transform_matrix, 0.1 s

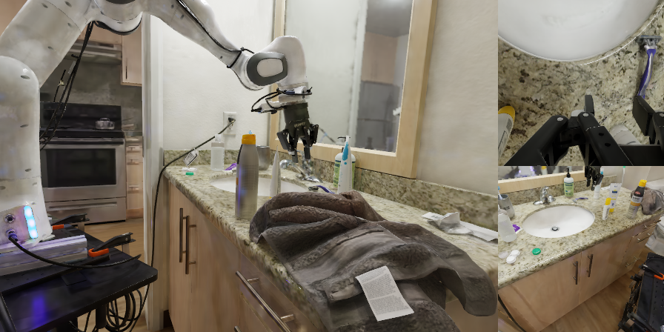R 616 -395 120, 17 -10 -98, 88 -43 20, 44. Camera -217 -814 224, 80 59 -15, 60 -80 4
matrix: 0.437 0.883 0.172 0.616 0.899 -0.427 -0.095 -0.395 -0.010 0.197 -0.980 0.120; gripper: 0.044

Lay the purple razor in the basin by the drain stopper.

matrix: 0.438 0.871 0.222 0.661 0.899 -0.423 -0.114 -0.418 -0.006 0.250 -0.968 0.095
